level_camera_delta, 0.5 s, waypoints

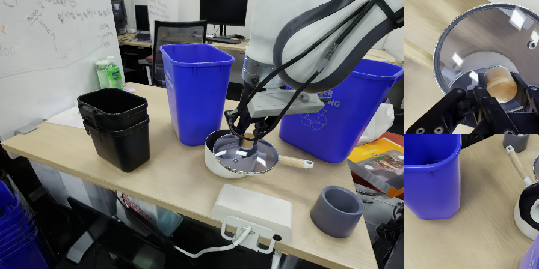R 123 302 449, -3 99 15, -98 1 -20, 37. Camera 459, 1 54 84, 100 -3 0

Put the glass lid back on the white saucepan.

R480507597499499500485
